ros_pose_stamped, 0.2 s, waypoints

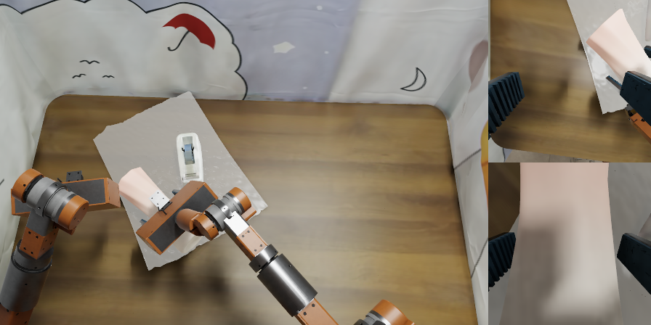R 396 177 36, 37 43 -82, 75 -66 0, 88. L 361 301 157, 24 5 -97, 16 -99 -1, 88. Camera 59 -18 1055, 41 1 -91, 4 -100 0
right_pose: {position: {x: 0.3959, y: 0.1768, z: 0.0364}, orientation: {x: -0.870, y: -0.395, z: -0.269, w: 0.125}}
right_gripper: {position: 0.0878}
left_pose: {position: {x: 0.3612, y: 0.3006, z: 0.1568}, orientation: {x: -0.989, y: -0.081, z: -0.123, w: 0.013}}
left_gripper: {position: 0.0877}

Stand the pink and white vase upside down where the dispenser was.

right_pose: {position: {x: 0.3979, y: 0.1792, z: 0.0320}, orientation: {x: -0.870, y: -0.394, z: -0.270, w: 0.125}}
right_gripper: {position: 0.0480}
left_pose: {position: {x: 0.3604, y: 0.3026, z: 0.1567}, orientation: {x: -0.989, y: -0.082, z: -0.119, w: 0.012}}
left_gripper: {position: 0.0880}
